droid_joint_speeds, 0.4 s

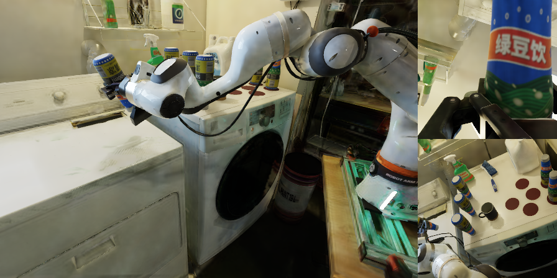R joints 11 56 12 -58 -125 133 105, 940 190 122, 94 -33 -1, 31 90 -30, 67. Camera 330 718 308, 35 -80 -49, -91 -42 4

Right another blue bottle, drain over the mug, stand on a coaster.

[0.00, -0.53, -0.19, -0.47, 0.30, 0.08, -1.65, 0.69]
